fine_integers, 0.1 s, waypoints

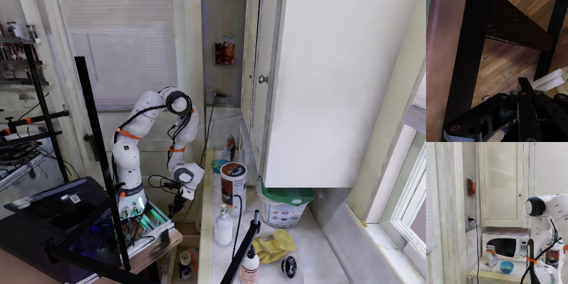R 151 -92 -107, -56 13 -82, 82 23 -52, 0. Camera -361 -999 892, 60 65 -46, 73 -68 0
15084,-9222,-10730,-16371,-19835,3584,0

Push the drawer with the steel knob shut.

14596,-6775,-14363,-12826,-20163,7316,0
